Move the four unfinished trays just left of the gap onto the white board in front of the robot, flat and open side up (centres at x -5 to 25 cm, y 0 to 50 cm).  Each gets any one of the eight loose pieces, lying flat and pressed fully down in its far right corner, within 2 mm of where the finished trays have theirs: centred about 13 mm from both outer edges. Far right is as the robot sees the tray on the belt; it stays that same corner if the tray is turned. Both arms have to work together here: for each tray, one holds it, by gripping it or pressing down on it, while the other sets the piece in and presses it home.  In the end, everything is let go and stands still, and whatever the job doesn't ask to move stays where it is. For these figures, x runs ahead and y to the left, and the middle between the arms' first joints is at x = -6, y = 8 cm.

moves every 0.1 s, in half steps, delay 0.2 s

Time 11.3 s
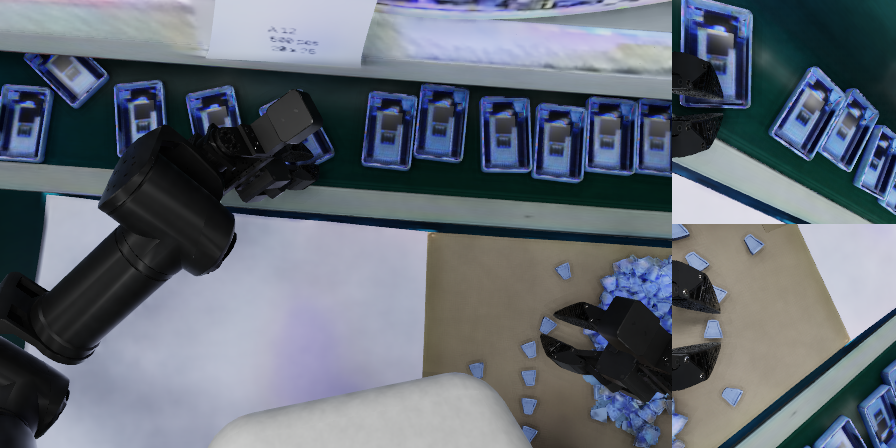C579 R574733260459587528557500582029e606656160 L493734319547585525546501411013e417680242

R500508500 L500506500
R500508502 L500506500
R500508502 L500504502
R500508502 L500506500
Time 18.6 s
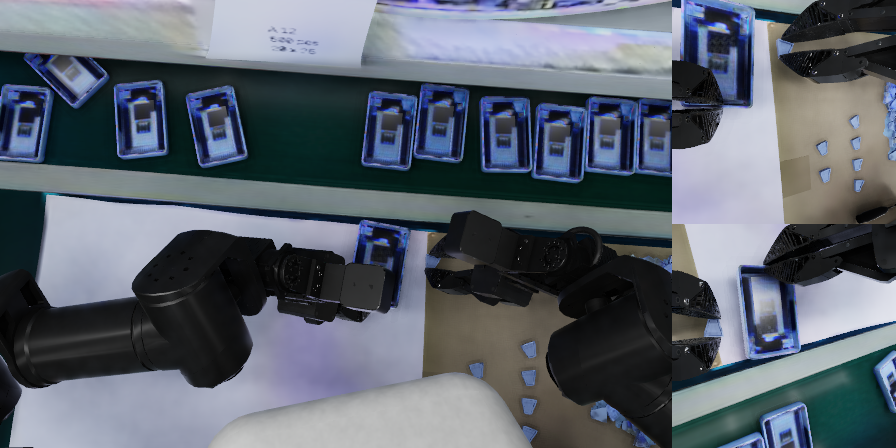C579 R532727281452586514529501596017e610671209 L513730268552585490481500402002e407673245

R489504507 L507506489500506500498
R491504507 L507506491
R493504505500498500500 L505506493
R495504507 L505506493500504500498
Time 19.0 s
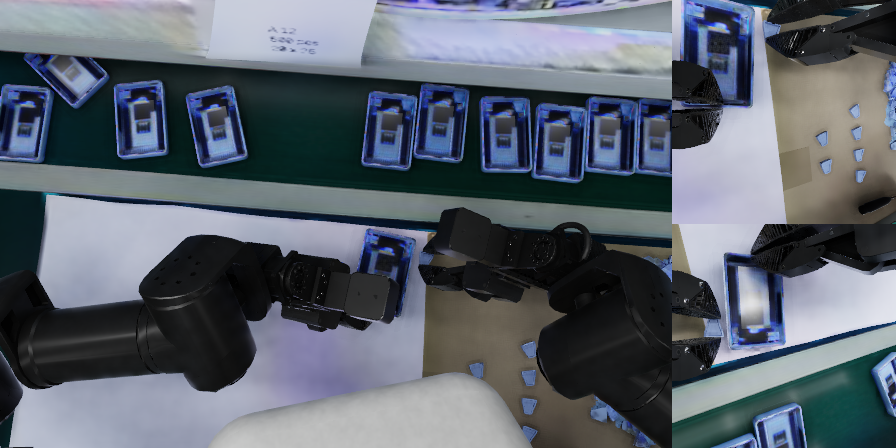C579 R530727283452587514528500596017e609672211 L514731265551585488478500402002e408673245

R495502505 L503504496
R495502505 L502504500
R495502505 L502504502
R493504505500498500500 L502506500
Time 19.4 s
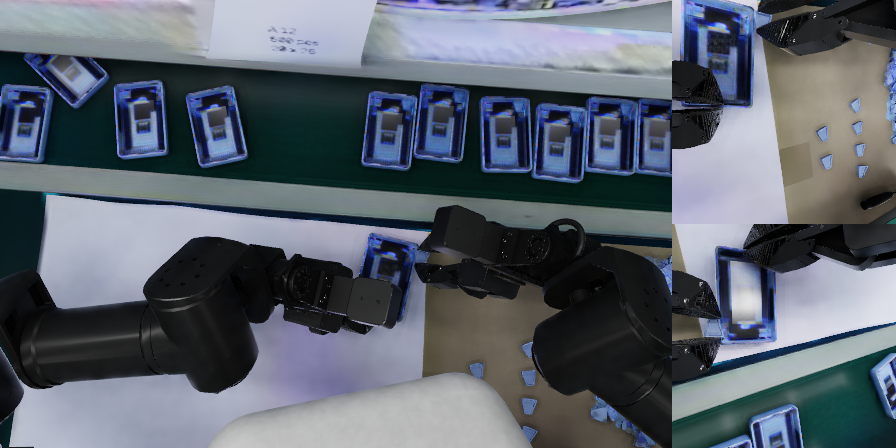C579 R529728283452587514527500596017e609672212 L515732264551585487476499403002e408673245

R493504505 L502506500
R493504505 L504506498
R493502505 L504506499
R493502505500498500500 L504506498
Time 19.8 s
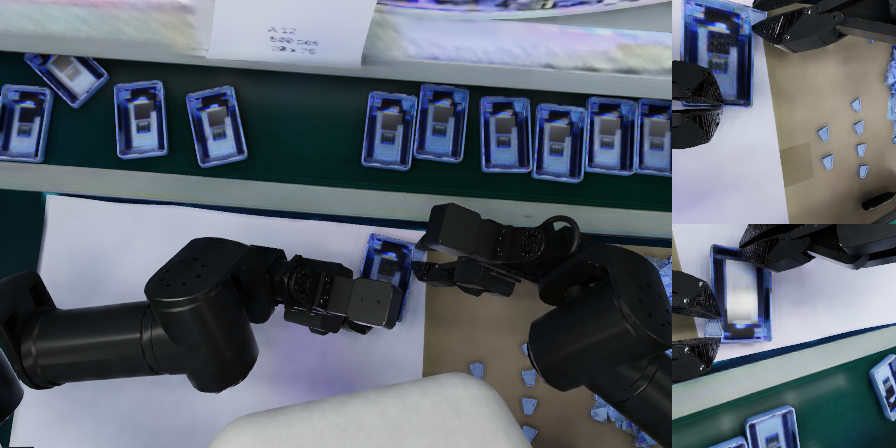C579 R528728284452587513526500597017e608673213 L515732264551585487476499403002e408673245

R495502507 L502506498
R495504507 L502506498
R493504505 L502508500502502500498
R494502503 L502506500
